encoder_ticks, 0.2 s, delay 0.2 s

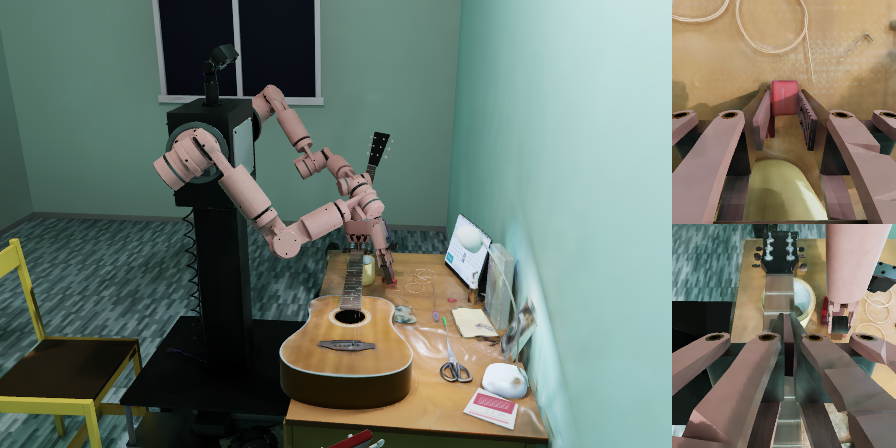R joints -53 84 80 -80 56 92 -56, 403 -38 160, -2 64 -77, 100 2 -1, 0. L joints -134 -112 141 -45 -18 61 -57, 504 16 25, 27 -25 -93, -20 -96 21, 24. Camera 514 -1777 867, -10 93 -34, 99 10 0
1444,3008,2956,1139,2687,3092,1406,0,520,779,3651,1535,1848,2741,1402,24

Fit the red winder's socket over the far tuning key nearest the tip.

1444,3008,2956,1139,2687,3092,1406,0,516,836,3647,1515,1726,2693,1686,21
